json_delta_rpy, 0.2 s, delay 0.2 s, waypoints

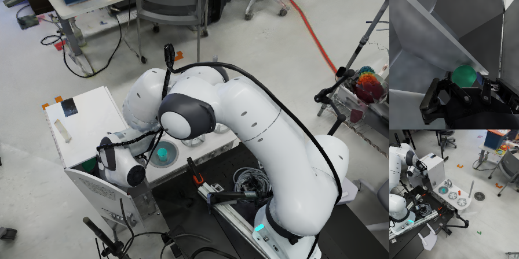R 541 490 243, 70 41 -59, -67 68 -31, 77. Camera -112 362 1240, 51 -26 -82, -45 -89 0

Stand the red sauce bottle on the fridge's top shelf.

{"arm": {"position": {"x": -49.6, "y": -53.3, "z": 20.0}, "rotation": {"roll": 0.3, "pitch": 0.1, "yaw": 0.3}, "grip": 0.88}}
